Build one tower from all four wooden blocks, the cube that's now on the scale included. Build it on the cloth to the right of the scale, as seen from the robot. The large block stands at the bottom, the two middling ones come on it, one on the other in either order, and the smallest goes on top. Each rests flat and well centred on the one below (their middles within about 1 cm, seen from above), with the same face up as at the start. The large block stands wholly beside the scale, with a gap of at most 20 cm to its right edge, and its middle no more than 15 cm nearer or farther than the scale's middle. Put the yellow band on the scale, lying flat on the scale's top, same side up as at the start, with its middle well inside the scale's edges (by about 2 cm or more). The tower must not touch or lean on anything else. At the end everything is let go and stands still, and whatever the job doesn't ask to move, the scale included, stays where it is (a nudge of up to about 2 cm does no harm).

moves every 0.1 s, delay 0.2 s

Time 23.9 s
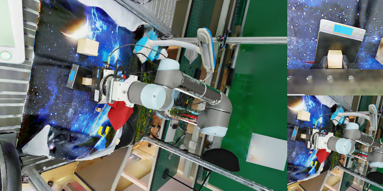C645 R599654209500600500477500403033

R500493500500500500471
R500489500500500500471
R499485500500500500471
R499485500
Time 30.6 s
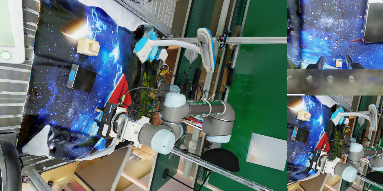C645 R601645165500600499452499412047

R533515427500504500500
R522509456
R510504482
R502501496
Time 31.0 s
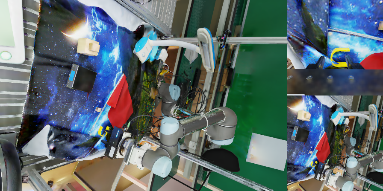C645 R613652131500600499447500415047

hold
hold
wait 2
R500507500500500500484
R500513500500500500484
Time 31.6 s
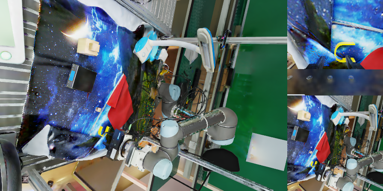C645 R615652129500600500447500415047

R501518500500500500492
R501517500
R501512500
R500508500
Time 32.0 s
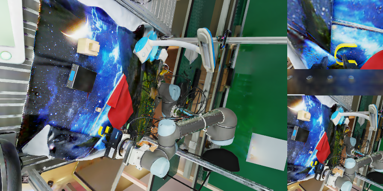C645 R615656129500600500447500415032

R500506500
R501505500500500499476
R501503500500500499476
R501502500500500500489
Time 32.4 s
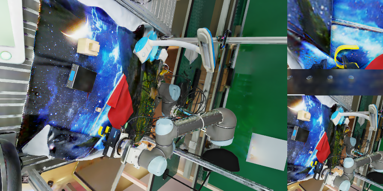C645 R615659129500600500447500415032

hold
hold
hold
R500499500500500500493
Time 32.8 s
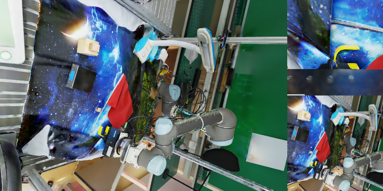C645 R615659129500600500447500415007

R500498500500500500493
R500493500
R500489500
R499485500
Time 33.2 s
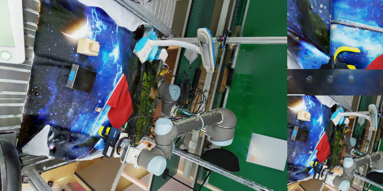C645 R615659129500600500447500415002

R499484500
R499483500
R500483500
R500483500
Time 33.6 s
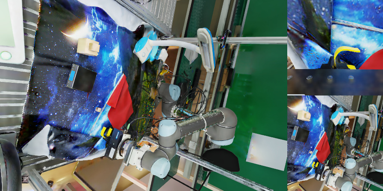C645 R615654129500600500447500415002

R500487500
R500493500
hold
hold
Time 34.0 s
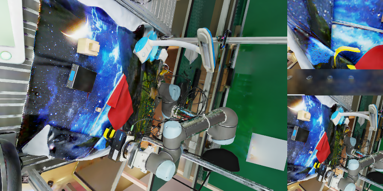C645 R615649129500600500447500415002

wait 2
R491500515
R472500553
R452501605
R447502648
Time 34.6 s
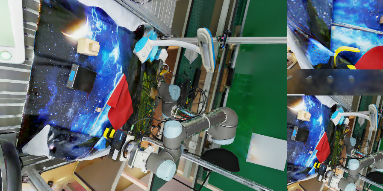C645 R613648132500600500447500415002

R468503604
R479504607
R488504607
R490504612
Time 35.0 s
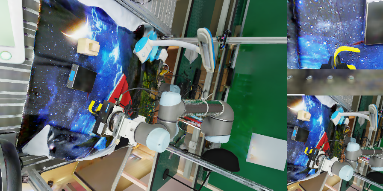C645 R598648174500600500447500415002

R499503550
R500502512
hold
hold
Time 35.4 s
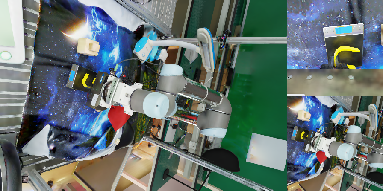C645 R595649204500600500447500415002

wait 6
R501506500
R501510501
R501513501
R500511501
R501509501
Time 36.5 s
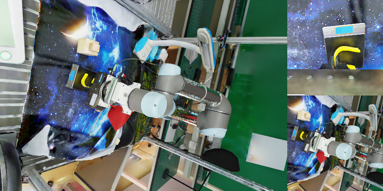C645 R595651204500600500447500415002

R501507501
R501504500
R500502500
R500501500500500500520
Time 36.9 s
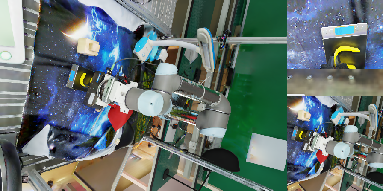C645 R595654204500600500447500415002

R500501500500500500520
R500501500500500500512
hold
hold
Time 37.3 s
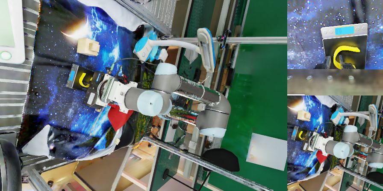C645 R595654204500600500447500415020

hold
R500494500
R500488500
R500483500
R500487501
R501488497500507500537
R502487494500514500538
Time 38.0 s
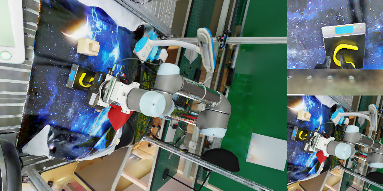C645 R596651204500600500447500415020

R502488495500513500522
R501493498500505500500
R500497500
R499498501
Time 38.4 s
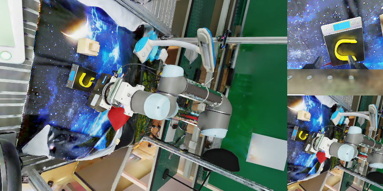C645 R596648203500600499436500423057

hold
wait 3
R501499492500501500500
R502499471500502500500
R506498441500504501500
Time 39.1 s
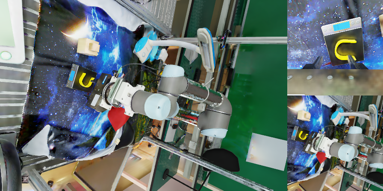C645 R596648203501600499437500423057

R512498413500506501500
R522498393500508500500
R533499382500509500500
R545500380500509500500
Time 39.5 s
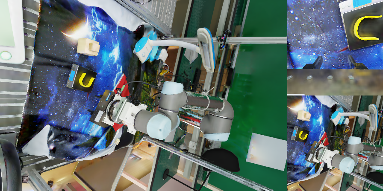C645 R599647179500600499432499427057

R555501385500509501500
R561503395500509500500
R563504409501509500500
R558504427501507500500
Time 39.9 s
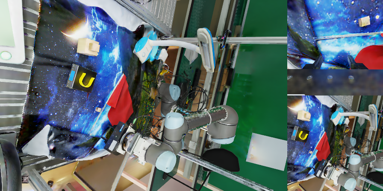C645 R613648141500600499425500434057

R548503448500505500500
R531502470500503500500
R514501487
R503500496
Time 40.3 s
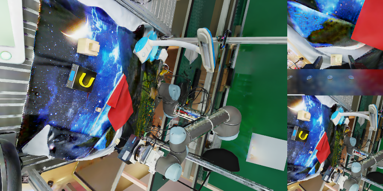C645 R634649112500600500419500441057

hold
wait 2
R500505500
R500510500
R501514500
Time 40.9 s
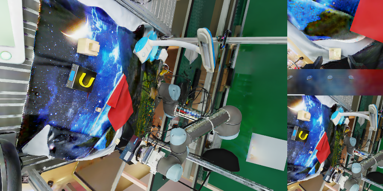C645 R637649109501600500418500442057

R501513500
R501512500
R500511500
R501508500
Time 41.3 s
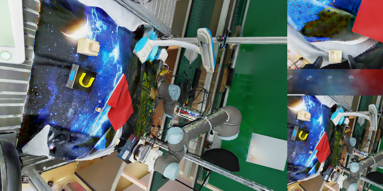C645 R637653109500600500418500442057

R501506500
R501505500
R500504500500500500476
R501503500500500500476
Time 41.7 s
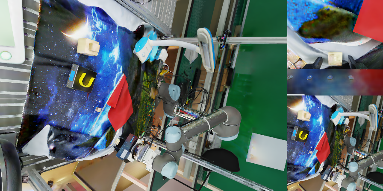C645 R637656108500600500418500442057

R501502500500500500488
hold
hold
hold
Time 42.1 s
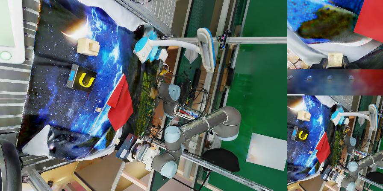C645 R637657108500600500418500442034

R501499500500500500466
R500498500500500500466
R500493500500500500471
R500489500500500500471
R499485504500492500471
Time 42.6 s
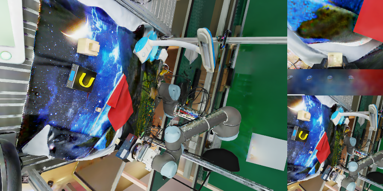C645 R637657108500600500418500442030

R498485507500485500490
R497490506500487501490
R498495503500495501490
hold
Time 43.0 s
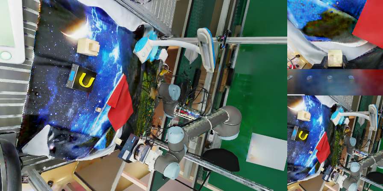C645 R637652110501600500425500434030

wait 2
R498499503
R491497509500499500490
R480494520500497500490
R469491532500495500490
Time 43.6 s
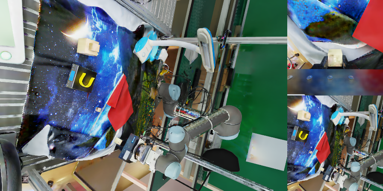C645 R636651111500600500427500432030

R462489544500493499490
R457487555499492499490
R454485567499491500490
R454484578500490500490
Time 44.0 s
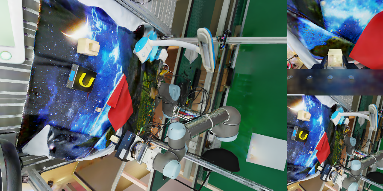C645 R625648124500600500432500427030

R456483587500489500490
R460484596500488500490
R466484603500488500490
R473484607500488500490
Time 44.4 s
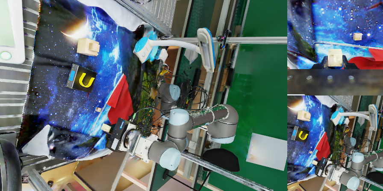C645 R611642149500600500440500420030

R481484609500489500490
R489485608500489500490
R497487605500489500490
R504488598500490500490
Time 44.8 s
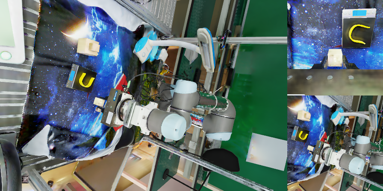C645 R600636188500600499453499412030

R509490589500491500490
R511491577500492500490
R512494563500494500490
R511495546500496500490
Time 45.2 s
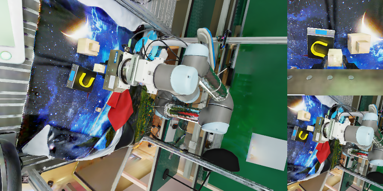C645 R601631225500600500465500406030

R507498528
R503499512
R500501503
hold
